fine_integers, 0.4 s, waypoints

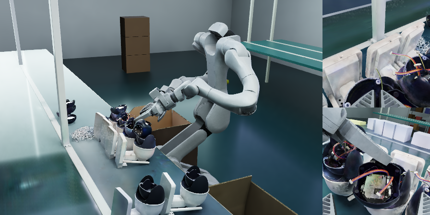R 410 -19 169, 75 58 -31, 64 -74 18, 111. L 506 47 186, 72 -40 -56, -50 -87 -1, 5. Camera 974 1677 875, -33 -88 -34, -94 35 0
41028,-1859,16916,-21412,-9610,-16530,11063,50607,4700,18612,25041,-6740,13278,495

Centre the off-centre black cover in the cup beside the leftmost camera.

42134,-1135,16448,-21485,-9659,-16477,10683,50616,4716,18612,25034,-6741,13296,70
